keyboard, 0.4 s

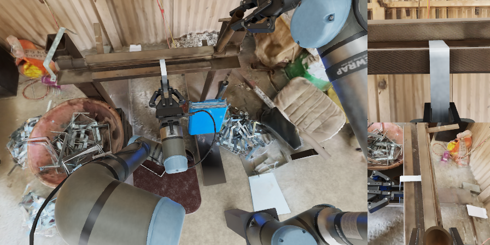R 155 346 413, -67 73 15, -7 -26 96, 31. L -36 598 371, -14 -5 99, 99 1 14, 18. Camera 1286, 6 94 34, 100 -6 0

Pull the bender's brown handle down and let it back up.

R> d3 f7 s17 i6 j1 L> d1 f2 s1 i1 x18
